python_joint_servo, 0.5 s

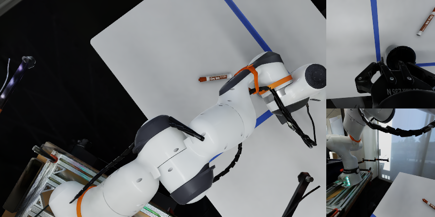R joints -19 46 -11 -83 9 128 -5, 639 -337 95, 0 0 -100, 47 88 0, 39. Camera 264 -68 1533, 9 4 -100, 49 -87 1
arm.servo_j([-0.336, 0.800, -0.191, -1.445, 0.157, 2.230, -0.085])
arm.gripper.move(0.039)

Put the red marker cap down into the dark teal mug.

arm.servo_j([-0.255, 0.743, -0.192, -1.416, 0.178, 1.969, 0.172])
arm.gripper.move(0.033)
